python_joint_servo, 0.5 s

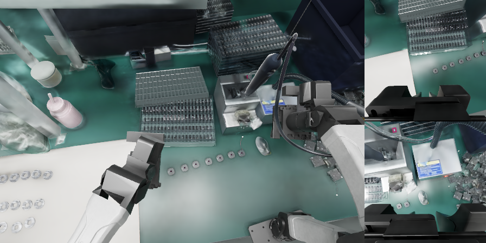R joints -16 81 68 -56 1 2, 259 -402 144, 34 -15 -93, -39 -92 0, 58. L joints -39 103 92 -57 -8 -18, 283 43 146, 37 -16 -92, -42 -91 -1, 21. Camera 150 -13 788, 39 -14 -91, -35 -94 0
right.servo_j([-0.286, 1.407, 1.195, -0.979, 0.016, 0.035])
right.gripper.move(0.058)
left.servo_j([-0.681, 1.790, 1.606, -0.999, -0.137, -0.307])
left.gripper.move(0.021)

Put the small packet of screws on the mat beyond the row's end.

right.servo_j([-0.285, 1.396, 1.194, -0.972, 0.015, 0.033])
